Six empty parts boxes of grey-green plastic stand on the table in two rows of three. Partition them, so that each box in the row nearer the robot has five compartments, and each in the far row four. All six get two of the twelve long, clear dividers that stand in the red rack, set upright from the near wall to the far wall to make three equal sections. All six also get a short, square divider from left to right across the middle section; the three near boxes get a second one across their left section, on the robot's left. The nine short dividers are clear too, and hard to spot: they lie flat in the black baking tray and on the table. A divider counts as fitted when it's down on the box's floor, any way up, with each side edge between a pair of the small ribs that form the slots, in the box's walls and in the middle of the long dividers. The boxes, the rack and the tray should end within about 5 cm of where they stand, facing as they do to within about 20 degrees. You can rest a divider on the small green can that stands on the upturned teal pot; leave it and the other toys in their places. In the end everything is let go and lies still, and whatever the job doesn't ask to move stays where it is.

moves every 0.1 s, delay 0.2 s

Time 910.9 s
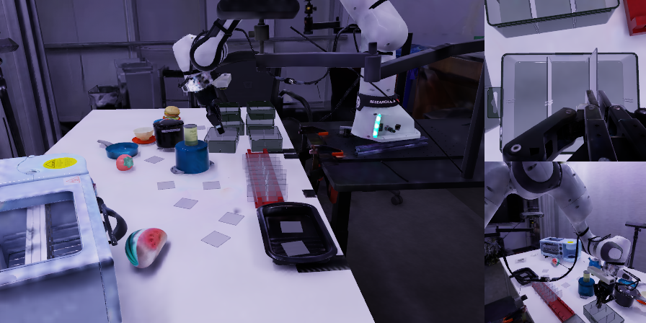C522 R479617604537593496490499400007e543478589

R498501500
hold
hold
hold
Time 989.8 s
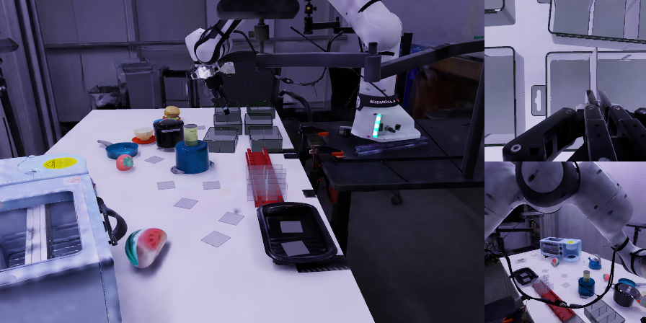C522 R483617665537593502506500400008e542488611

R499504501
R498503501
R498503501
R499502501
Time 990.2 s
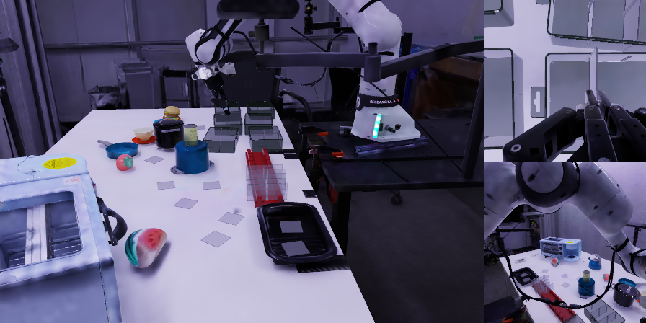C522 R483617665537593502506499400008e542488611

R499502501
hold
hold
hold
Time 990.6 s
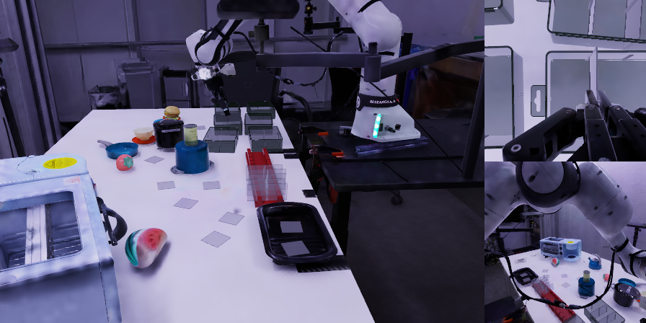C522 R483618665536593502506500400008e542489611

hold
R498502501
R497505501
R496507502501500501493
R496508502
R496508501
R497509501
R497509500
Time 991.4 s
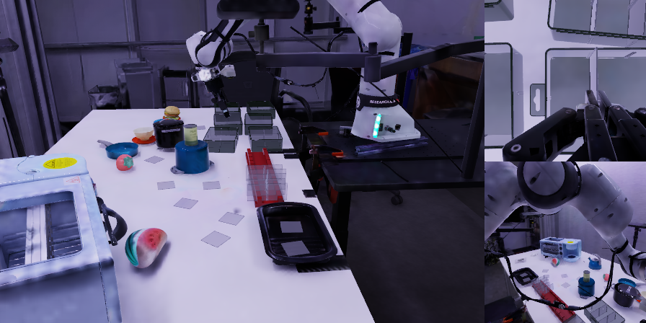C522 R482620665536593503507500400008e541489611

R497507500
R497508501
R497508501
R497509501
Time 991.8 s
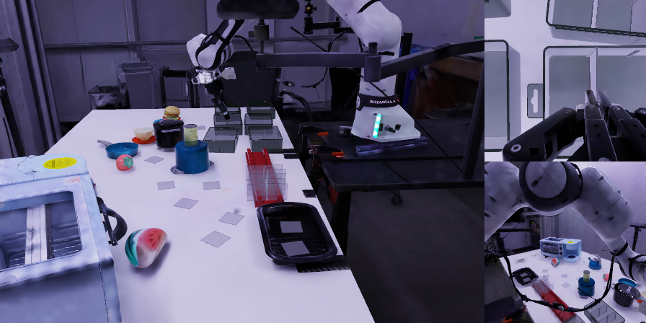C522 R482622665535593503507500400008e541491611

R497508501
R496505501
R496503501
R496503501
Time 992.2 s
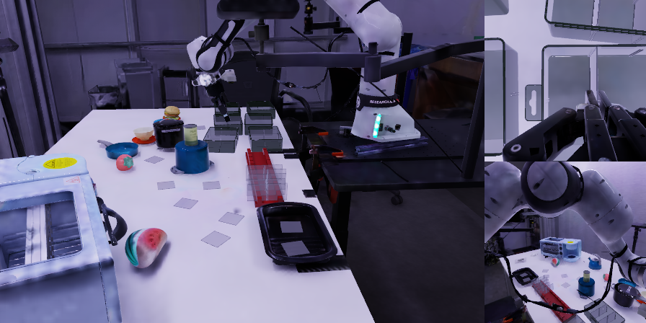C522 R483624665535593503507500400008e540492611

R496503501
R496503501
R497503501
R498503500
R499503500
R500500500
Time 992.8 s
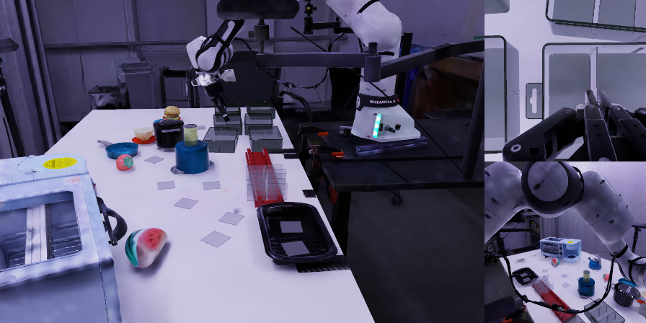C522 R482624665535594503507501400008e540492611

hold
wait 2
R501500500500500500515
R501500500500500500515
R501500500500500500515
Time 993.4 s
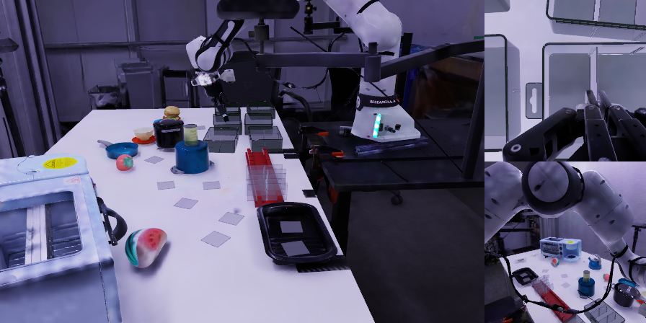C522 R482624665535594503507501400008e540492612

R500499500500500500506
R500497501
R499496501
R500497500
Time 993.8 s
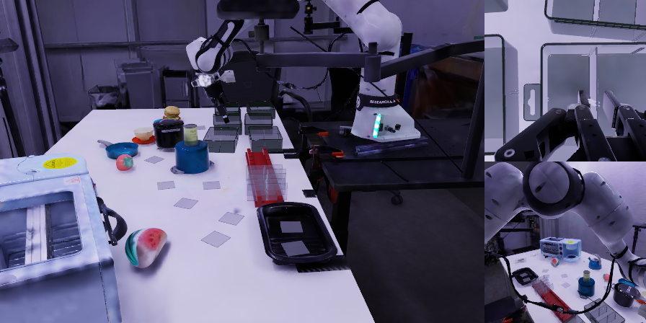C522 R482625665535593503506501400023e540493612

R501497500
R502498499
R502498499
R501498499
R501491499
R501484499
R502475499
R503468498
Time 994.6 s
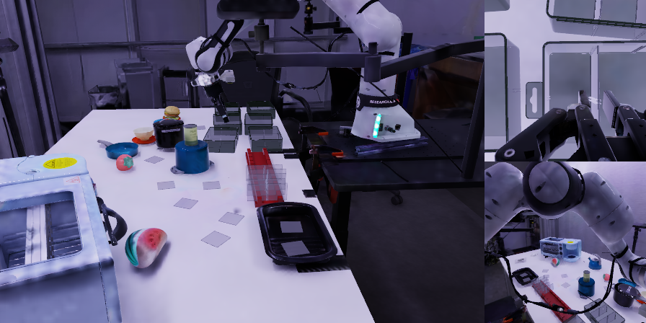C522 R481624666535594503506501400022e540492612

R508465487
R512466475
R519475455
R524484439
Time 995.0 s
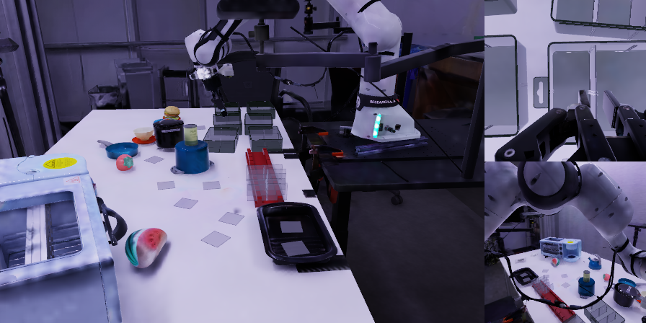C522 R480617665534594503506501400022e542488610

R528490424
R530494417
R531495413
R533494413
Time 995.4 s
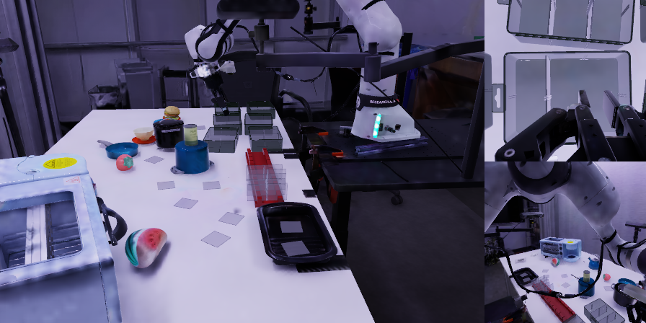C522 R483613649535594501506499400022e545480605

R534493414
R534493415
R534493416501500500500
R533493416
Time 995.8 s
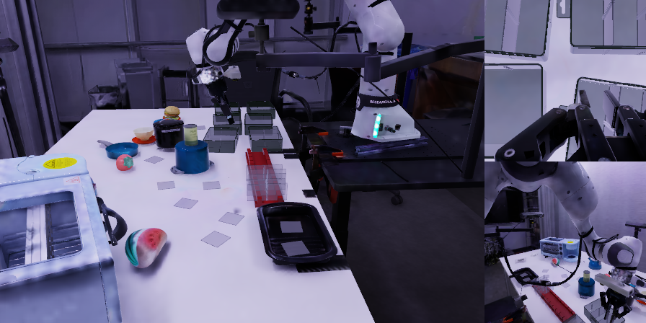C522 R489614621536593502506499400022e549472595

R531494416
R530495416
R530495415
R529496416
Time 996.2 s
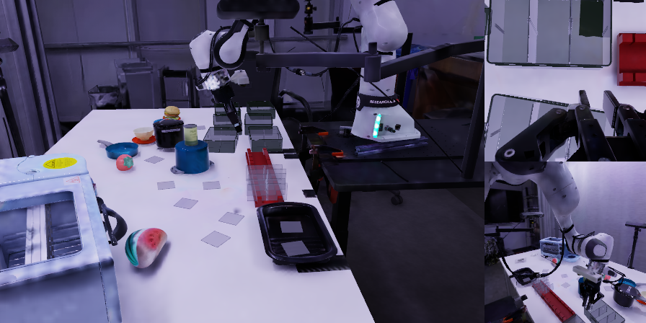C522 R496613595537593503508500400022e554467586

R529496416
R528496417500503501500
R527496421500503501500
R525496425
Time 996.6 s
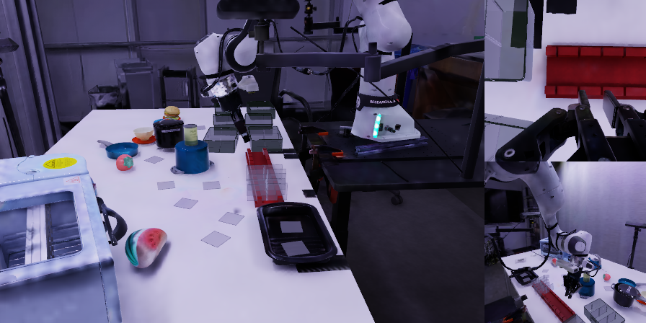C522 R502613568537593503508500400022e557464579

R522497433
R520498439
R518498448
R515499454
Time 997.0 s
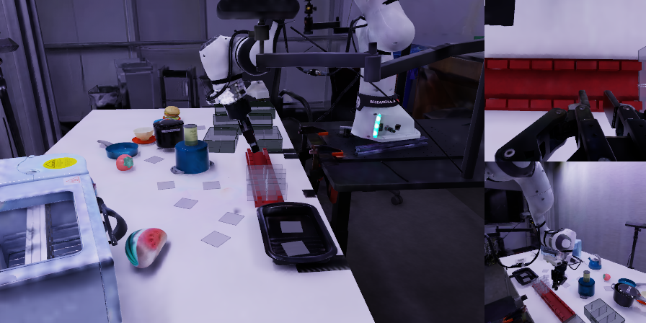C522 R508612544537593503507501400022e558463572

R511504463
R508508470
R504508481
R502509489
